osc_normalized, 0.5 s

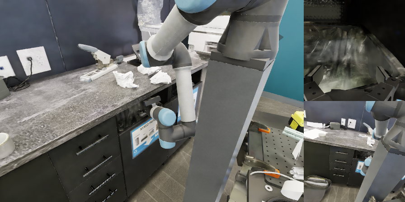R 471 -77 -144, 84 -37 -39, -35 -93 12, 85. Camera -123 526 422, 57 -63 -52, -74 -67 0

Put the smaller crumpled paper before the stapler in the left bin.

[-0.287, 0.232, 0.129, -0.046, 0.290, -0.199, -1.00]
